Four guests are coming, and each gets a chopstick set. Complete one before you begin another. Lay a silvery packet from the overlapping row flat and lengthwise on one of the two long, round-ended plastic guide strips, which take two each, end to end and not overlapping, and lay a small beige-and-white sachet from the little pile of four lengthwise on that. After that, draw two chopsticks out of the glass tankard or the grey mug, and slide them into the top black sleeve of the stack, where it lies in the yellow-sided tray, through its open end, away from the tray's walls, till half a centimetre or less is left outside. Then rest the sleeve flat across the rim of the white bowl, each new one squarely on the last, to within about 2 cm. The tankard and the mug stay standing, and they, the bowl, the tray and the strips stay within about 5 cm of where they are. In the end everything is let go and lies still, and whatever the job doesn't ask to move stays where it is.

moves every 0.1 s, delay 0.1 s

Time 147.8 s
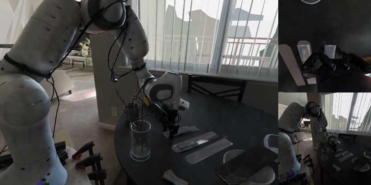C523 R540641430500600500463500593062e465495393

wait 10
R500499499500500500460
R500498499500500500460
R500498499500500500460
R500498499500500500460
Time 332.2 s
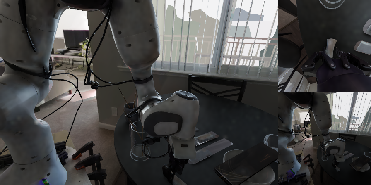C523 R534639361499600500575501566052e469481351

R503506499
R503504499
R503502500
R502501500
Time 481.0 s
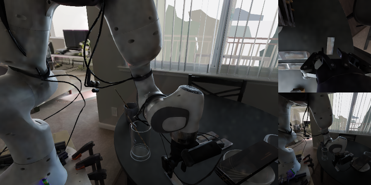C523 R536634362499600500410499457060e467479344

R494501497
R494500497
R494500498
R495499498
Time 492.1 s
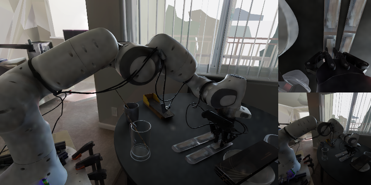C523 R599638409500600499454500589030e493527374

R499498499
hold
R498499499
R498499499
R498499499
R498499499
R498499499
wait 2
R498499500
R498499500
R498499501
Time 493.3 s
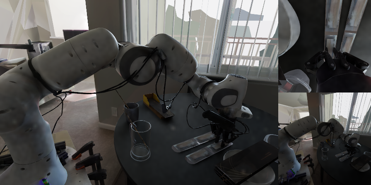C523 R600638408500600499454501589030e493527374

R498499501
hold
hold
hold
hold
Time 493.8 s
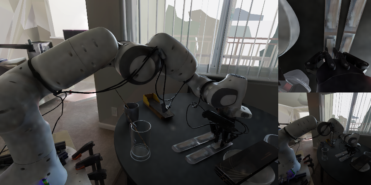C523 R599638408500600500454500589030e493527374

hold
hold
hold
R501500500500500499514
R501500500500500499513
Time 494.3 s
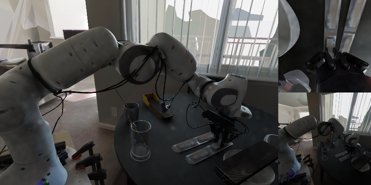C523 R599637408499600500454500589030e493527374

R501493500500500499513
R502486500500500499505
R496470503501495499500
R490457505502490499500
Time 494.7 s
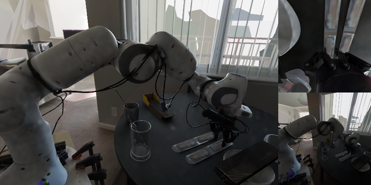C523 R599636408500600500454500589042e493525373

R475445510504485500500
R463437513505481500500
R451437516505479499500
R443439518505478499500
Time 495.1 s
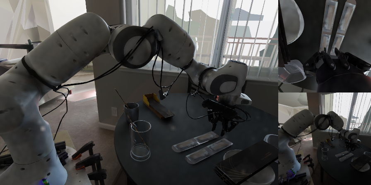C523 R595621412500600504441497581042e489512372

R435447519505478498500
R430454520505478497500
R435464517505480497500
R442471513505483497500
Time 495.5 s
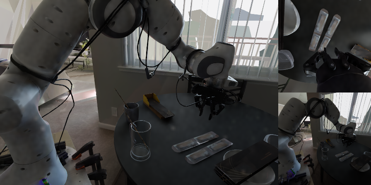C523 R578604420500600510424493564042e478493369

R449476511504485497500
R465483505504490497500
R468484507504491497500
R468483509504490496500
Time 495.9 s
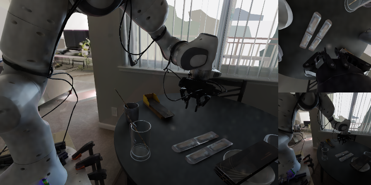C523 R563598425499599513414492551042e467482366

R465481513505489496500
R473483511504491496500
R471481511504491496500
R470481512504490496500
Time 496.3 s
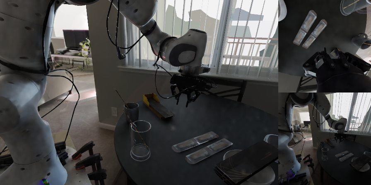C523 R552593429499599516409493540042e460476365

R467480514505489496500
R474483511504492496500
R474482511504491495500
R472481512504490495500
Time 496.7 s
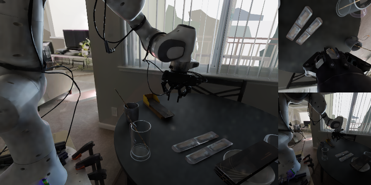C523 R542589433499598519405493529042e452472364

R468479515505489495500
R475482512505492496500
R474481513505492495500
R473481514505491495500
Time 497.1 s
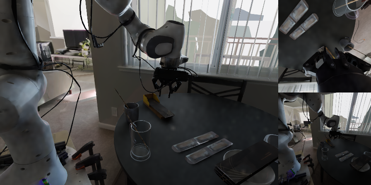C523 R531585437499598522402495518042e444468363

R469479517505489494500
R476482514504492495500
R474481515504491494500
R472481517505490494500
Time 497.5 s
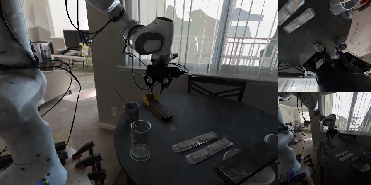C523 R521582441499597525400497507042e436466362

R467480521506489494500
R474482518505492494500
R473482518505492494500
R471482519505491494500
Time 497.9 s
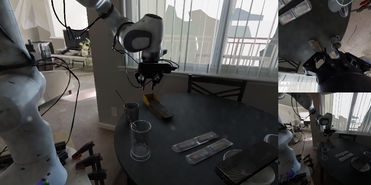C523 R510579445499596528400500496042e427464361

R467482522506489493500
R474483520505491494500
R472484520505491494500
R470484521505490494500
